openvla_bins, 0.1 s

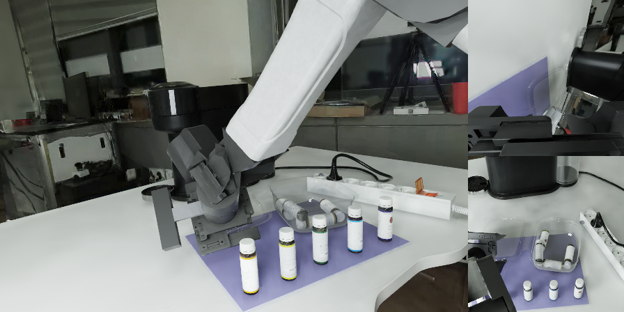R 20 106 594, -1 39 92, -28 -88 38, 74. Camera 294, -9 -97 -22

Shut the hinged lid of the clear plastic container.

128 119 127 132 133 140 255
